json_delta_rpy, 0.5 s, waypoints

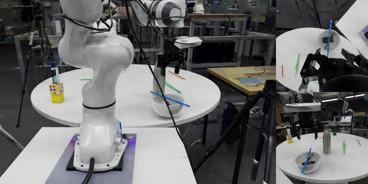R 286 -279 195, 1 1 -100, -64 77 0, 87. Camera -728 -139 478, 94 1 -34, 1 -100 0

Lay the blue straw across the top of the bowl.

{"arm": {"position": {"x": -5.7, "y": 1.6, "z": 3.9}, "rotation": {"roll": -0.4, "pitch": 0.8, "yaw": -0.3}}}
